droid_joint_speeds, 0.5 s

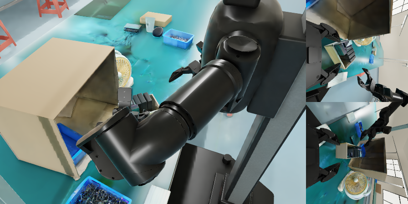R joints -19 -85 92 -132 -30 -21 -25, 237 -124 164, 64 65 -42, 71 -70 1, 74. L joints 83 108 37 -119 54 -13 -11, 338 97 174, 24 -83 -50, -96 -29 1, 86. Camera 7 705 872, 27 -67 -69, -93 -38 0

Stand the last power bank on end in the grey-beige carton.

[0.00, 0.00, 0.00, 0.00, 0.00, 0.00, 0.00, 0.19, -0.28, 0.17, -0.01, 0.13, -0.16, 0.30, -0.59, 0.08]
